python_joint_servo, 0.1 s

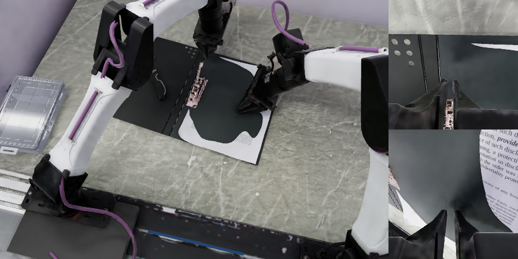R joints 26 122 77 -24 -27 41, 343 -30 18, 9 55 -83, -14 -82 -56, 11. L joints -25 149 140 -65 -5 -17, 485 88 45, 27 -3 -96, -13 -99 0, 6. Camera -111 -5 712, 46 10 -88, 22 -97 0
right.servo_j([0.453, 2.132, 1.343, -0.417, -0.470, 0.708])
right.gripper.move(0.011)
left.servo_j([-0.430, 2.599, 2.437, -1.137, -0.083, -0.289])
left.gripper.move(0.006)

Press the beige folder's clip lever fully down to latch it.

right.servo_j([0.457, 2.136, 1.337, -0.427, -0.466, 0.708])
left.servo_j([-0.435, 2.610, 2.435, -1.140, -0.088, -0.289])
left.gripper.move(0.007)
